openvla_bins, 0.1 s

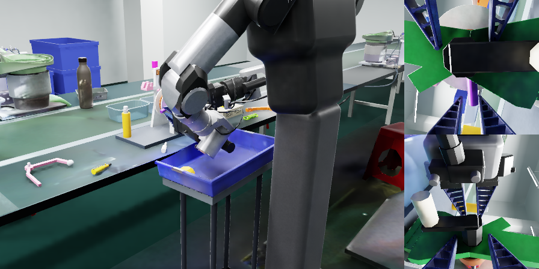R -54 -110 1388, -83 37 -43, -14 -87 -47, 39. L -130 -86 1366, -58 -35 74, 10 87 49, 22. Camera 473, 1 -94 -33

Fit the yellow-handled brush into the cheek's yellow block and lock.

129 127 129 128 128 128 97 129 129 127 128 128 128 56
